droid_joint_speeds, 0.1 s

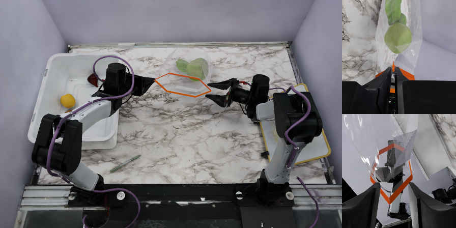R joints 2 108 41 49 -58 105, 377 -127 150, 46 87 -15, -52 13 -85, 43. L joints -17 89 51 9 11 -92, 411 113 175, 76 -43 -49, 49 -12 87, 7. Camera -195 16 970, 50 2 -87, 0 -100 -2

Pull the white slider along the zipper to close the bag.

[-0.04, -0.07, 0.02, -0.14, 0.08, -0.09, 1.00, 0.11, 0.00, 0.00, -0.01, -0.07, 0.00, 1.00]
